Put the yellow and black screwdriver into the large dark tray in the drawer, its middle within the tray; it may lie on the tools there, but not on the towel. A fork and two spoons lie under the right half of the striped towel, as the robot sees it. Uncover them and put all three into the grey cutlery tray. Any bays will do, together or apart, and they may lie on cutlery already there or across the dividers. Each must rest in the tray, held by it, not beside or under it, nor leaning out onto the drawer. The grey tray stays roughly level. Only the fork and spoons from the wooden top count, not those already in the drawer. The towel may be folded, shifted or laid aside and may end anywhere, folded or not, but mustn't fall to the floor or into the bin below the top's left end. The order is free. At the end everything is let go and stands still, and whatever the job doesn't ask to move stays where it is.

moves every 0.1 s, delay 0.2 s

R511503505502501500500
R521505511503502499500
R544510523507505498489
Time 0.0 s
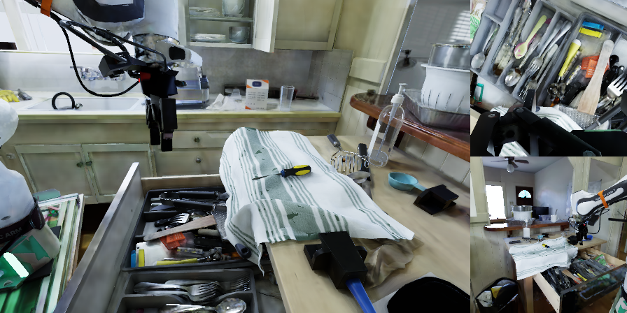C527 R464558366501596473448524582088e354466345

R563514533510508497489
R578518539512510498482
R587521542513511498491
R591523544513511498484
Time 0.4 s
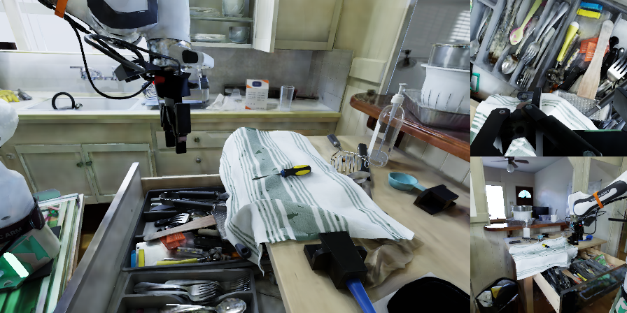C527 R476561372504598480452519586076e364465348

R593523545513511498492
R593523545513511498484
R593523544514511498491
R590525540511509498489
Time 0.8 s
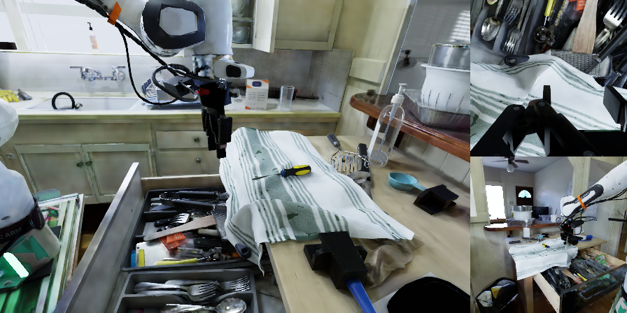C527 R500568384505600492461509592059e387464356

R587526536507506498494
R576527530504504499500
R567526525503502499500
R553520520
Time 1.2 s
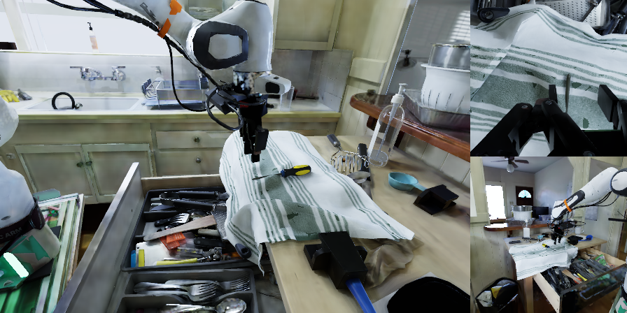C527 R522575394507600500467502594048e407469363

R542514516
R530507511
R521502508
R514499506
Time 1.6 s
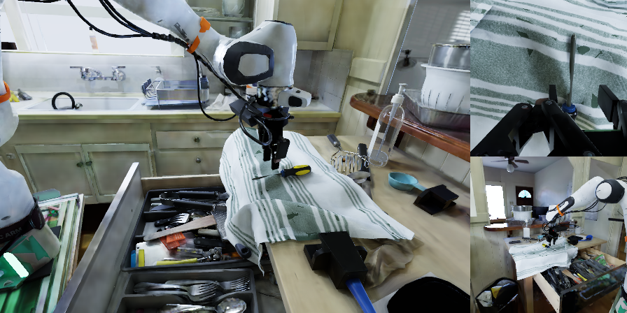C527 R533582398507600501468502595048e419476367

R509498505
R506497504
R505497503
R504497503
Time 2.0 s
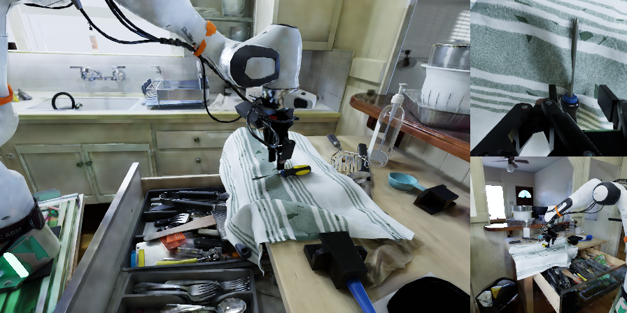C527 R536582399507600501468502595048e421478368

R504498503
R503499502
R502499501
hold
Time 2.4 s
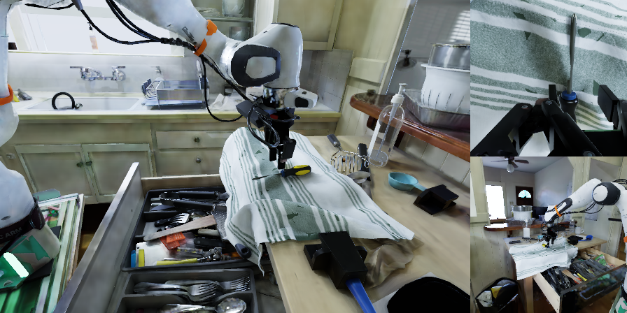C527 R537581400508600502469501595048e422478368

hold
hold
hold
hold
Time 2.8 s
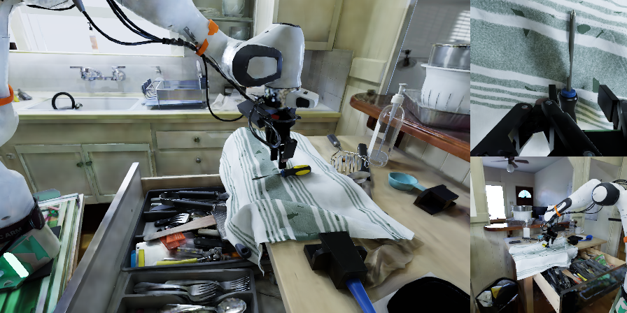C527 R537581400507600502469500595048e422478368

R511504503
R523507506
R537514510
R547521512
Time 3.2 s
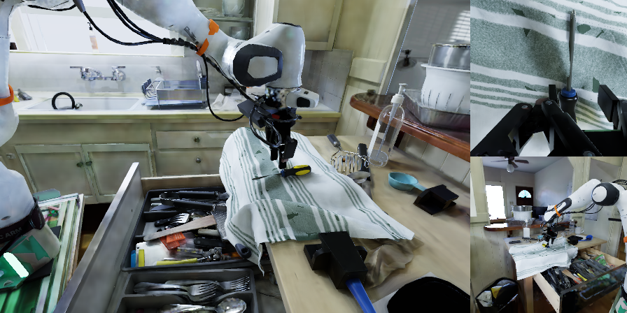C527 R539581400507600502469500595048e424480369

R541525511
R532526509
R521521507
R513513505
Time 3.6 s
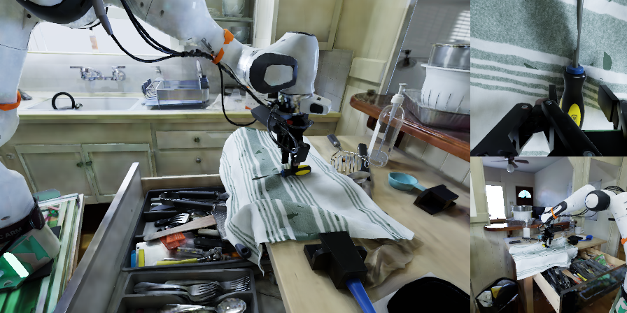C527 R549588403507600502468500595048e432487371

R508505504500499500460
R505500503500499500460
R503499502500499500460
R501501502500500500465
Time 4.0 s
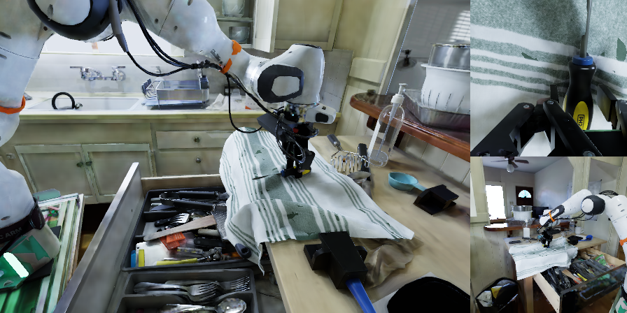C527 R552591403507600502468500595036e436491372

R501501502500500500472
R501501502500500500472
R501500502500500500472
hold
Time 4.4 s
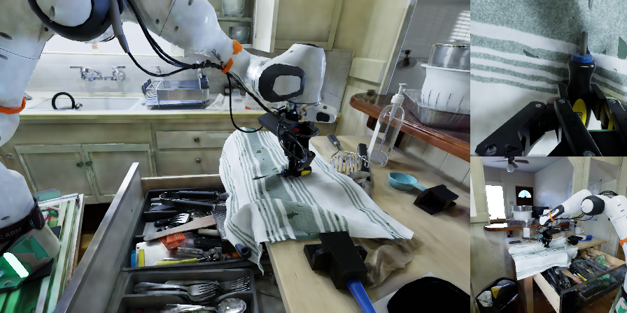C527 R552591404507600502468500595029e436491372

hold
hold
hold
hold
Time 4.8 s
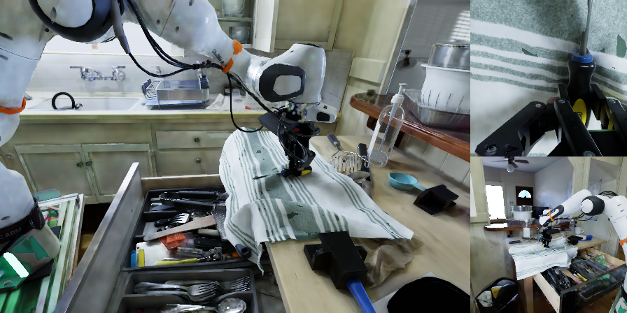C527 R552591404507600502468500595029e436491372

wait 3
R497490498
R494479497
R485458492
R475439487
R453441477500503499490
R432452467500505499490
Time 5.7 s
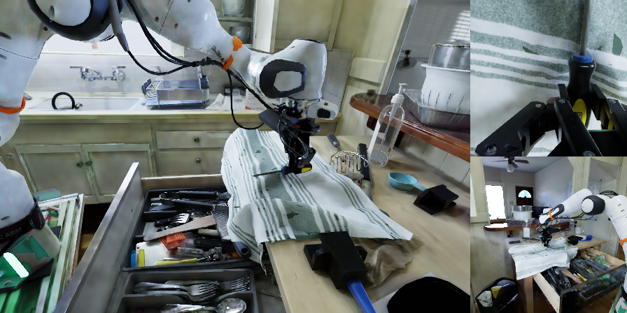C527 R551585404506600502468500595029e433488371

R414475458499507500490
R403492454499509500490
R401502452499509498490
R400506452499509497490
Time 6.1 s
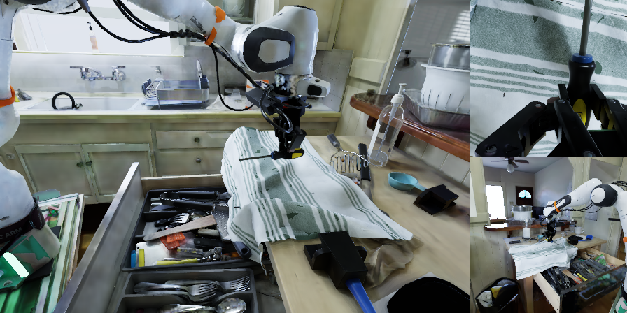C527 R536573396504600503472499596029e419477366

R400507452499509497490
R401507453499509496490
R406517455499509496490
R411528458500510495490
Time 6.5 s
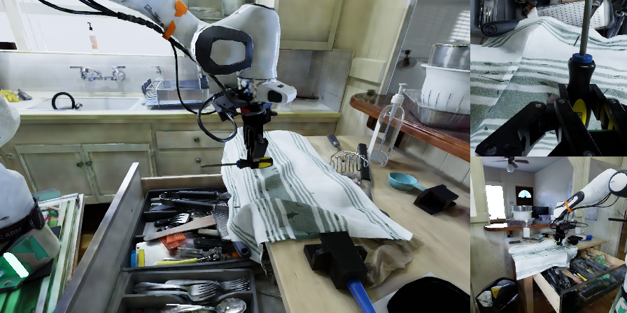C527 R511576384503600501480499598029e401467359

R424547465500507495490
R437562471500505495490
R454575479500503496490
R467582485500502496490
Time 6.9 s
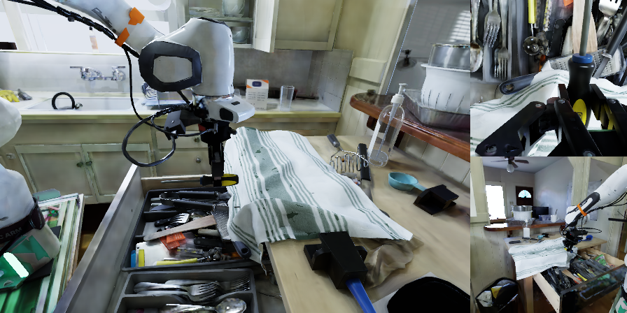C527 R490587374504600501486500599029e388464354

R478580489500501497490
R486579491
R493569493
R497560495
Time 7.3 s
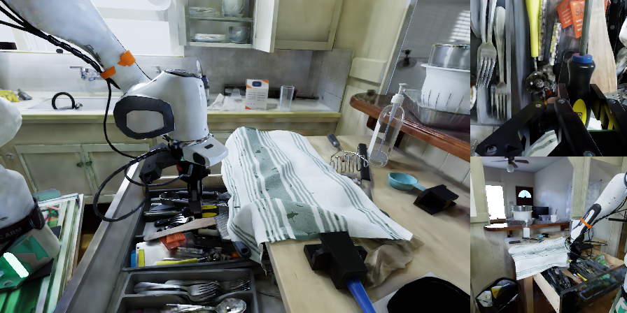C527 R481610371505600500488500599029e395465356

R500544497
R501532498
R503519500
R504510500
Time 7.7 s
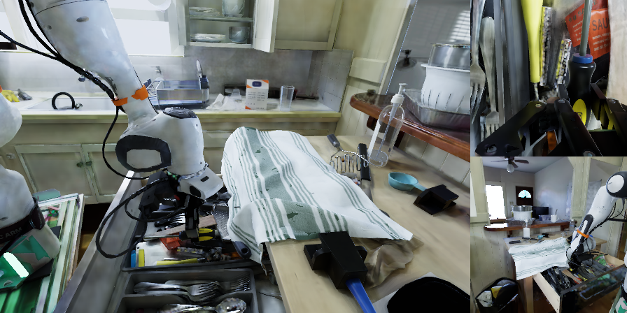C527 R479627370505600500488500599029e409470360

R503504499500500497514
R502501498500500497514
R501499498500500497514
R501498498501500497507
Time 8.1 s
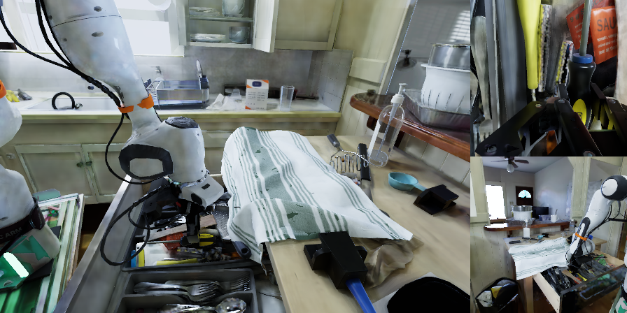C527 R480629370505600500488500599036e413472361

R500498498
R500499498
R498499498
R497500499
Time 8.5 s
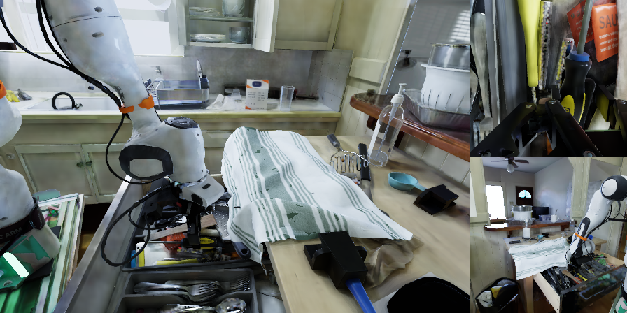C527 R481629370506600501488500599043e413472361

R496500499
R497499499
R498499500
hold
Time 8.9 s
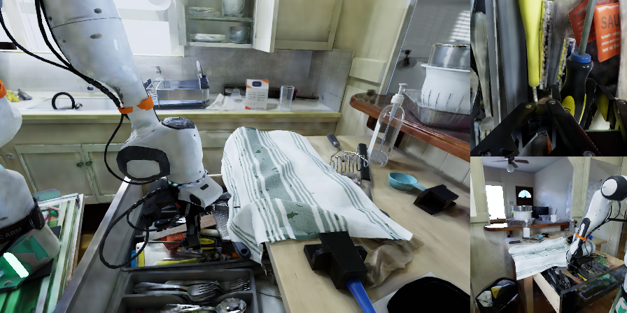C527 R481630370507600501488500599043e413472361

R500498500
R500498500
R500498500
R500498500
R500498501
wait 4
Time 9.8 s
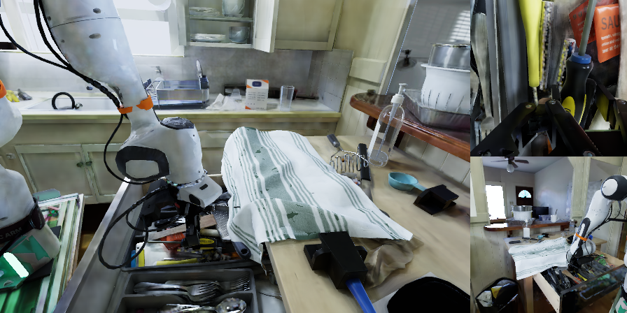C527 R481629370508600501488500599043e412471361

R501489501
R503478501
R506455503
R508435503
R512419504
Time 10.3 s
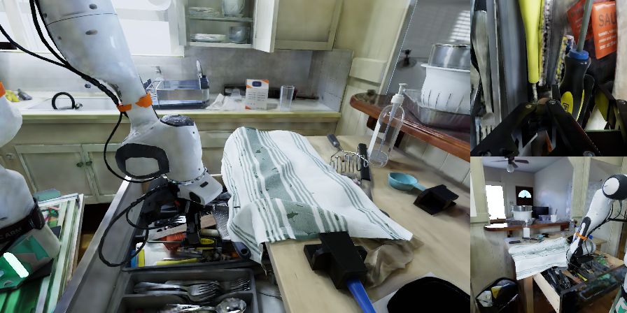C527 R481625370508600502488499599043e407469359

R513410504
R520410507
R527414508
R542426513497502500500
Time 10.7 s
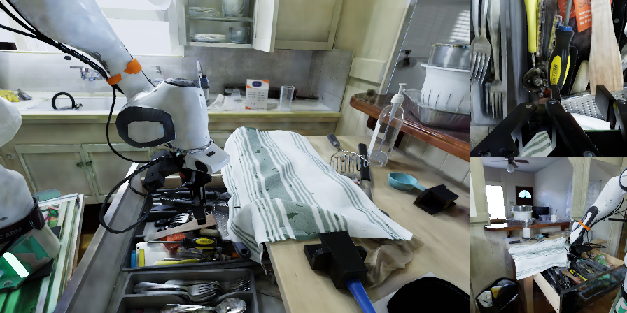C527 R486602373508600503486498599043e392464355

R555438517497502500500
R569458522496502500493
R579474525496502500493
R587491528496502501491
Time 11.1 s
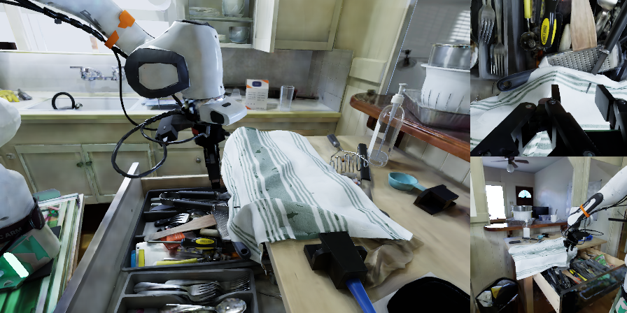C527 R497579378511599505486497599041e386463354

R593503530496502502500
R596509532497503502494
R598510534497503501500
R598512534498503501494
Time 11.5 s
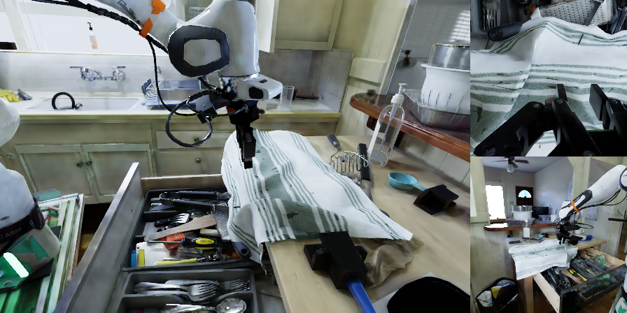C527 R519573385514599504485498599031e400467359

R597513535498503501500
R591521532498503501500
R585529530498503501500
R572537524498503502500
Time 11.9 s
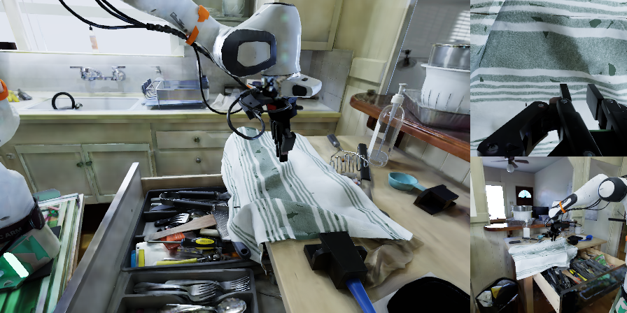C527 R543573395516599504485499599025e420477366

R560541520498504502500
R546537514498504502500
R535531510498503502500
R525522507498503502500
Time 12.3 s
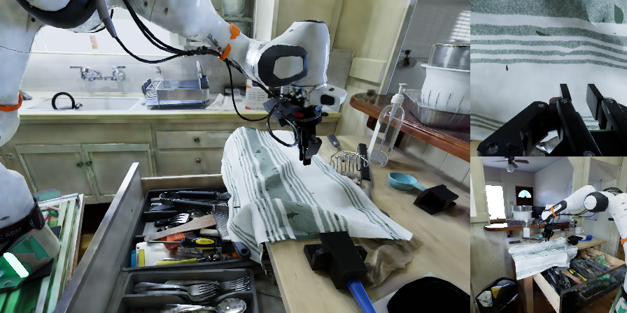C527 R560581401515599503485499599025e434489370

R519516504498503502500
R513512502499503501500
R509511501499503501500
R506511500499504502500
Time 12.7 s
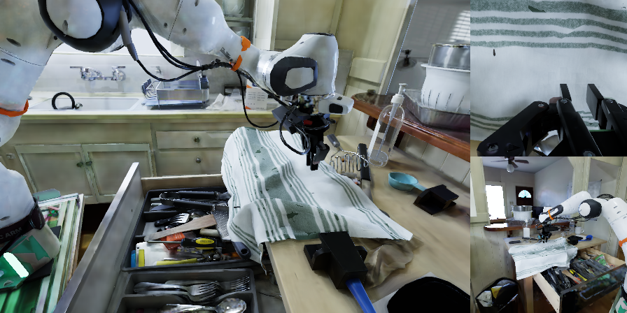C527 R565584403515599503485499599025e439496372

R505511499499503502500
R505511499498503502500
R505510499498503501500
R504507500
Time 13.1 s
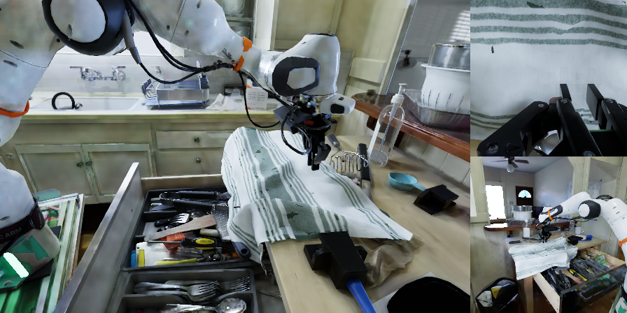C527 R565585403514599503486499599025e441497373

R503503499
R502499498
R500497498
R499497497
